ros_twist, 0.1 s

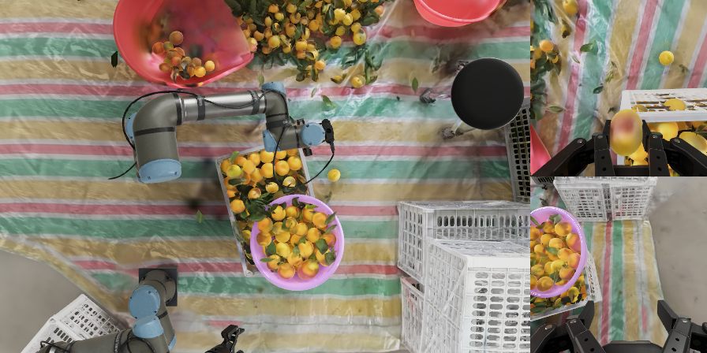R 377 -393 619, 46 -3 -89, -1 -100 3, 88. L 598 287 347, 0 1 -100, 24 -97 -1, 43. Camera 452 194 1990, 0 -3 -100, 100 0 0

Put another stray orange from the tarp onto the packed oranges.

right_twist: {linear: {x: 0.000, y: 0.000, z: 0.000}, angular: {x: 0.00, y: 0.00, z: 0.00}}
right_gripper: {position: 0.088}
left_twist: {linear: {x: -0.242, y: -0.166, z: 0.071}, angular: {x: 0.00, y: 0.00, z: 0.00}}
left_gripper: {position: 0.002}
